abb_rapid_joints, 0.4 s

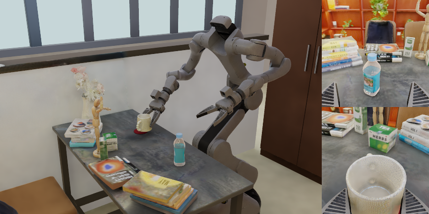R joints -75 -39 -10 -141 46 -47 -28, 473 -133 72, 78 23 -59, 29 -96 1, 90. L joints 127 -4 -9 -163 -6 17 -6, 340 268 199, 93 1 -37, 2 -100 0, 119. Camera 1450 1490 868, -52 -78 -34, -83 56 0
T_ROB_R: MoveAbsJ [-74.7,-38.6,-9.7,-141.2,46.1,-47.1,-27.5], vmax, fine, tool0;
T_ROB_R: g_MoveTo 89.7;
T_ROB_L: MoveAbsJ [127.0,-4.3,-9.3,-162.6,-6.0,17.2,-6.3], vmax, fine, tool0;
T_ROB_L: g_MoveTo 119.1;

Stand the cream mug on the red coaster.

T_ROB_R: MoveAbsJ [-79.5,-39.8,-3.9,-140.0,45.5,-43.9,-23.3], vmax, fine, tool0;
T_ROB_R: g_MoveTo 83.7;
